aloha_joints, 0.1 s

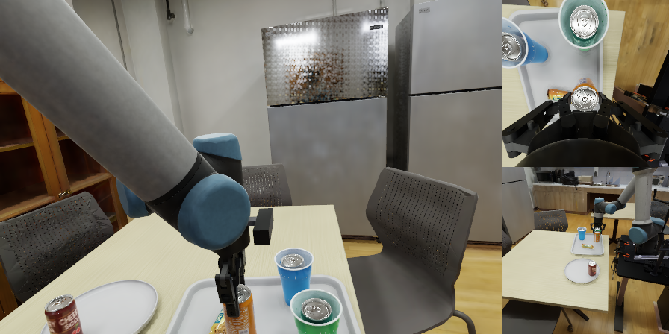R joints -217 -77 133 -146 -90 44, 411 -141 143, 0 0 -100, -99 -15 0, 54. Camera -19 -339 503, 92 31 -24, 29 -95 -10
[-3.784, -1.339, 2.323, -2.549, -1.568, 0.776, 0.64]

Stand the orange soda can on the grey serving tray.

[-3.799, -1.320, 2.321, -2.568, -1.569, 0.762, 0.17]
